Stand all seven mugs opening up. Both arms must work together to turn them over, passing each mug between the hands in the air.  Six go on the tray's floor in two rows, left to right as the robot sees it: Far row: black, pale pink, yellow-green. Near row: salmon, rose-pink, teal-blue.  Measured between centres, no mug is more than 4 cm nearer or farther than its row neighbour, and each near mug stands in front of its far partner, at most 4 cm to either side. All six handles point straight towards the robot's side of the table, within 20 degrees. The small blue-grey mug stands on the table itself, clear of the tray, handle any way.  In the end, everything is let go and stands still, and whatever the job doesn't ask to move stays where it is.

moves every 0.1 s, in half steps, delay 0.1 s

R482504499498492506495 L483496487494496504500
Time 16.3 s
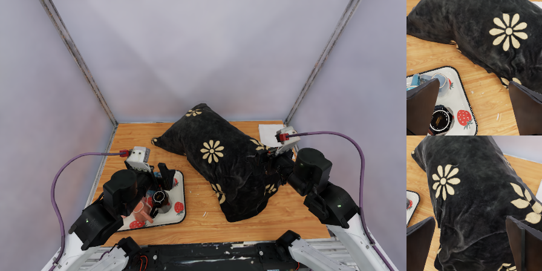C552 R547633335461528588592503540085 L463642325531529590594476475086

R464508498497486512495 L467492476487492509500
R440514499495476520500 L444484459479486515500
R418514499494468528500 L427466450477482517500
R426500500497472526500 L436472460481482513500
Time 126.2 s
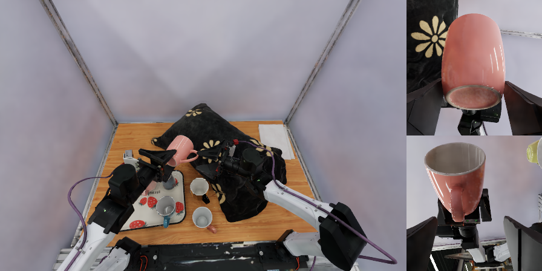C552 R491646337409501541493598482068 L471641335541519589508402518072

R477470511510504509472
R480480507506502506500
R486486501504502504460
R488488499504500504460
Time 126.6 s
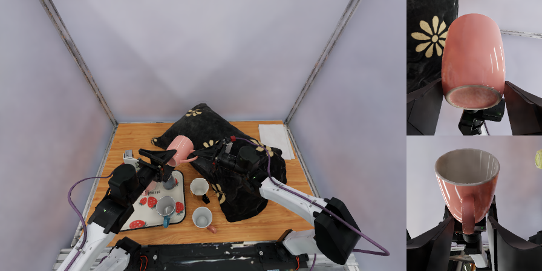C552 R489644339409498542490598484025 L471641335541519589508402517072

R490488497504500504475
R490490497506500502488
R490490497506500502488
R490490497506500502488
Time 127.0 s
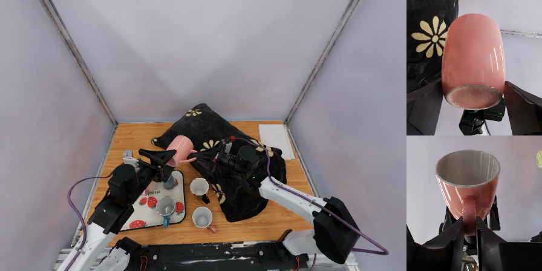C552 R489644339409498542490598483013 L471640335541519589509402517072

R490490497506500502490 L502498502500500498514
R492492498506502502490 L502500502500500498514
R494494498 L504502502500502498513
R498488496 L504506502
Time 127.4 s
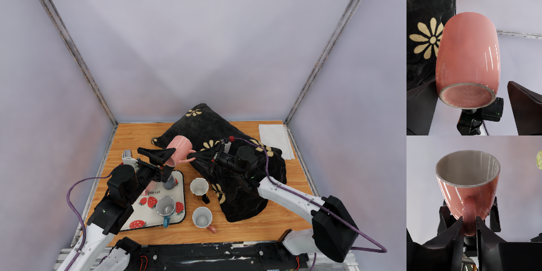C552 R487644339410497543490598484013 L471639335540518590508402516085

R502488496 L504508500
R502490496 L504508500
R502490496 L504510500
R502492496 L495508482
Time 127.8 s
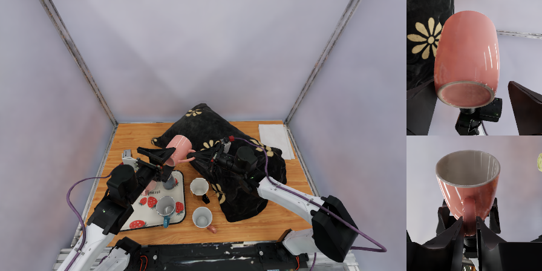C552 R487644339410496544489598486013 L471639335541517590507401515085

R502494496 L484504463
R502494498 L471498438
R504498500 L462498422494500502500
R506500502 L465508436492498504500
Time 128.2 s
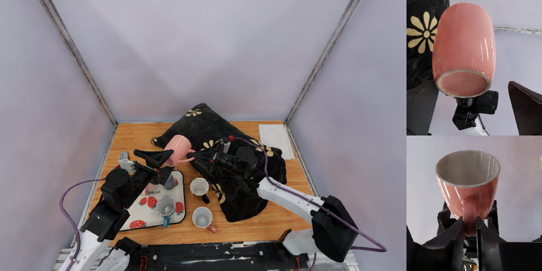C552 R487643338410495543488598486013 L468634328543512589505401511085

R504502502537504480490 L474516461479492513500
R504498502574506464490 L485528483467488520500
R504492500607506450490 L490540499454482530500
R504478500625506445490 L488548505450478533500
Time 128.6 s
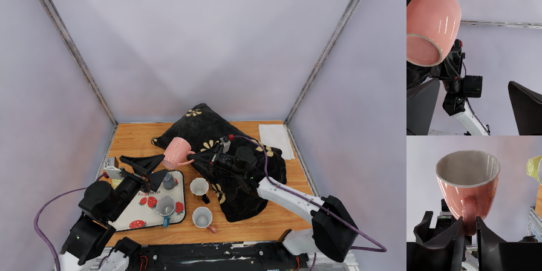C552 R486647338410500543503600507013 L467625321543511590504401510085

R506470498637506443490 L481556511448474537500
R508466496641506442490 L475560515448470539500
R508468494645506442490 L473566515450470541475
R506468496646508440490 L471570510450470541475
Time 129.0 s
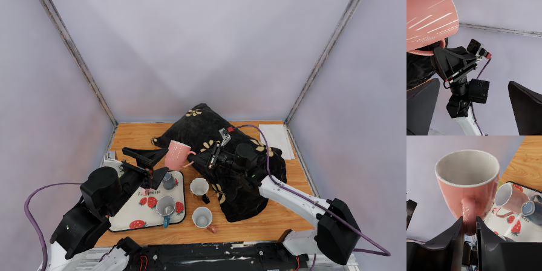C552 R487647338409500542529572563013 L468621323536528589512404525078

R506468500646508440490 L469578508452470543483
R508468504646510440490 L468580506452472543500
R510464509639510446490 L468582504456472544500
R512460509629510453490 L466580502460474542500
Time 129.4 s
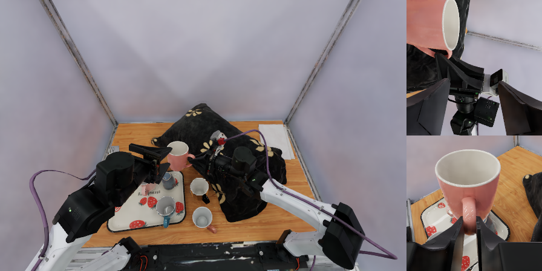C552 R486649337409501540540502591013 L470624326523547585519412543060

R514458509612510460490 L466576496464478538500
R514462507602510464490 L464572496466480536500
R514468505598508465490 L462564492468480536500
R512474503596508463490 L464560492470482536500
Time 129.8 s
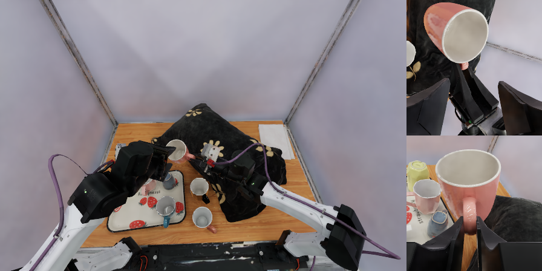C552 R486646338409500541537458583013 L470629329515557581522418553060

R512480501576506472490 L466558490474484535500
R512476501553506485490 L463556486478488531500
R512472501534504496490 L461548482482490527500
R512470499522504503490 L461538480487492525500
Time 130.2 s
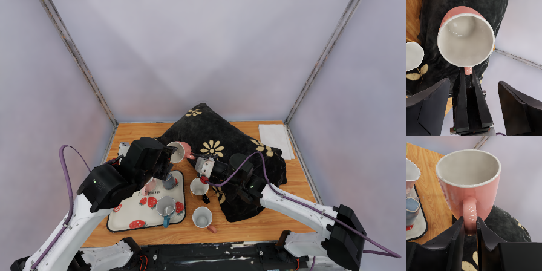C552 R487647339409502542530433568013 L471632330510563577525423559060

R510472497516502505490 L463536482489492523500
R508472494514502507490 L463536484489492523500
R506470494510502509490 L467534484489494521500
R504474496508500508490 L473530486489494517500
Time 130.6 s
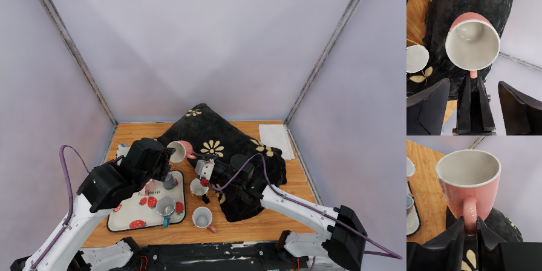C552 R488646339410500543530430564013 L469633329506564577526425561060

R500482498504500506490 L481524489491498514500
R500496500 L488518491493498510500
R498506500 L496512496496500506500
R498510500 L500508498
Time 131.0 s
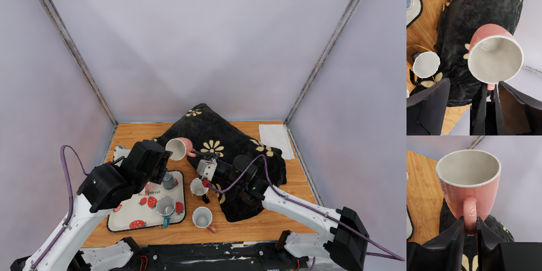C552 R488642339410496543533429562013 L466635327501567575530429563060

R498510500 L502506500
R498508502
R498508502
R498508502
R498508500
R498508500
R498508500
R498508500 L509524521
R500506502 L518544539
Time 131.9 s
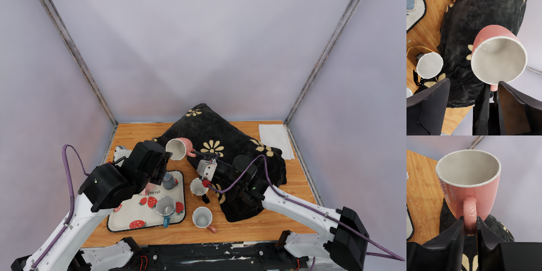C552 R488642339410496543533429562013 L466637328500567574530429564060

R500506502 L516540539
R500506502 L520532543
R500506500 L525526547506504496500
R500506500 L528530546504506496470
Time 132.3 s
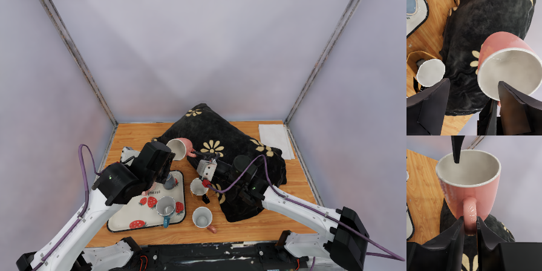C552 R488643339410496543532429562013 L468644333498568574530430565060

R500504502 L526528541504506498470
L520514531504506496478
L517504523504504496500
L511498515502504496469
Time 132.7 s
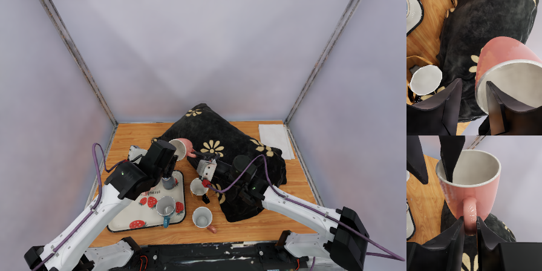C552 R488643339410497543532429563013 L470649337499567574530430564031

L507500510502504498470
L506502508500504498482
L506502504500506500495
L504502502500506500495
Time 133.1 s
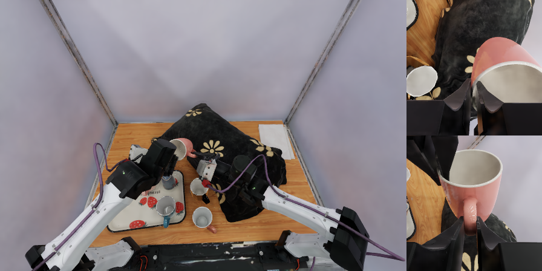C552 R488643339410497543532429563013 L471648338499566575529429564007

L504502502500506500495
R498498500502500500528 L504502500
R498498498502498500528
R498498498502498500525 L504500498
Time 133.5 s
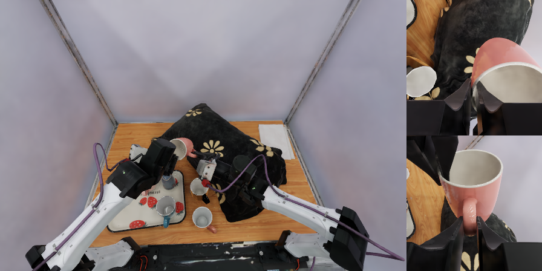C552 R488642339410495543534429562038 L471650338500567574531430564006

R498508500 L504490502
R498510498 L504488502
R498508498 L502488502
R500508500 L502488502
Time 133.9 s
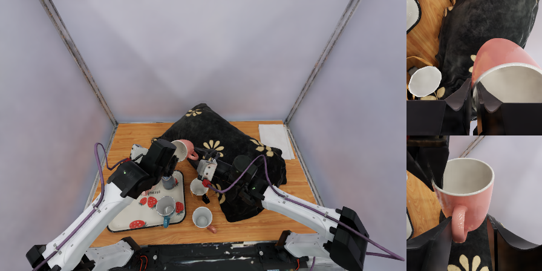C552 R488642339410495543533429562040 L471650338500568574532430564006

R525510489498500496540 L502488502
R549512477498500498540 L502488502
R572514464496500496528 L488494495498506502496
R586520459496500496500 L473498486496514508495
